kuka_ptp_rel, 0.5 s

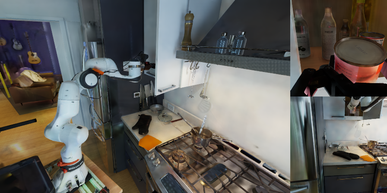R joints 28 20 -38 -78 -86 158 -81, 843 -61 658, 86 -51 -3, -51 -86 0, 74. Camera -207 -775 867, 70 60 -38, 65 -76 0

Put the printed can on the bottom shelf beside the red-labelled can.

PTP_REL {A1 0.67, A2 0.25, A3 -1.03, A4 0.06, A5 0.45, A6 0.33, A7 0.01}
GRIP(34.8)
